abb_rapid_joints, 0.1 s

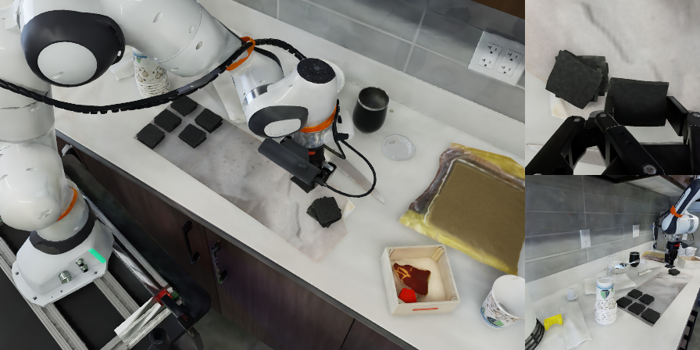R joints -24 14 -4 -130 1 146 -35, 473 -258 82, 1 -1 -100, -10 99 -1, 52. Camera -50 -661 1043, 39 41 -82, 72 -69 0
MoveAbsJ [-24.4,14.4,-4.2,-130.3,0.8,145.8,-35.5], vmax, fine, tool0;
g_MoveTo 51.9;

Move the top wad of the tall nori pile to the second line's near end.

MoveAbsJ [-24.5,10.6,-3.7,-133.2,0.7,144.5,-38.5], vmax, fine, tool0;
g_MoveTo 11.3;
